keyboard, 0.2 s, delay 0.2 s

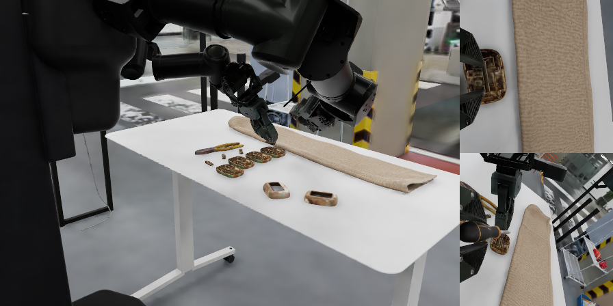R 195 324 1144, -15 40 90, 79 59 -13, 26. L 130 447 1335, 42 87 27, 55 -1 -83, 33. Camera 500, 0 35 94, 100 0 0

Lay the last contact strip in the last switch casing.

R> x26 L> d1 x11
